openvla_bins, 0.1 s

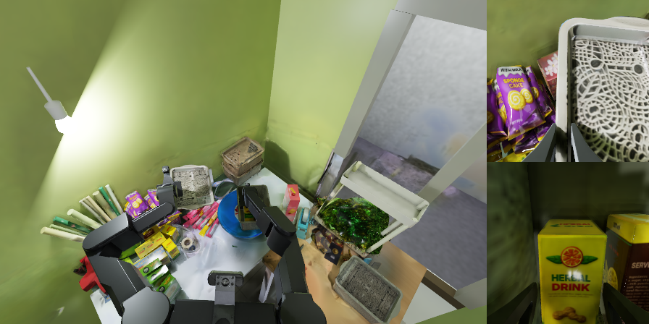R 28 259 1342, -2 62 78, 100 -5 7, 58. L -327 120 1097, -17 -2 98, 97 -16 17, 12. Camera 1290, 1 -68 -73

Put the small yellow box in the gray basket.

128 128 128 128 128 128 157 128 128 128 128 128 128 0
